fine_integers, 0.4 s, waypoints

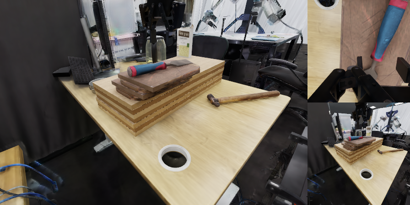R 531 208 291, 5 -4 -100, 98 18 4, 58. Camera 164 513 357, 70 -51 -50, -61 -79 -4
53084,20822,29136,19661,23683,47,5843

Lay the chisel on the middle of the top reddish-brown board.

47022,16518,33721,12258,27396,152,5779
